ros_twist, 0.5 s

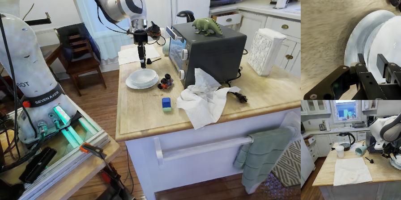R 442 -79 63, -39 -37 -84, -59 -60 54, 26. Camera -27 -644 392, 51 61 -61, 69 -71 -12

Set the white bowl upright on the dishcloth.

twist: {linear: {x: -0.007, y: -0.006, z: -0.014}, angular: {x: -0.01, y: 0.00, z: 0.01}}
gripper: {position: 0.000}
